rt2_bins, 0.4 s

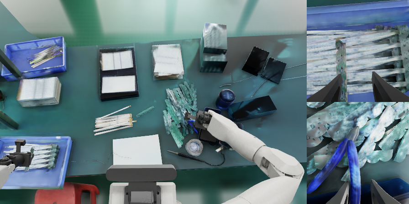R 600 -316 49, 34 7 -94, 91 -27 31, 29. L 371 646 127, 48 -2 -88, -7 -100 -1, 40. Camera 32 -32 1368, 47 0 -88, -1 -100 0

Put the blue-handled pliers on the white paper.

0 128 128 127 127 129 127 255 128 123 129 128 128 128 141
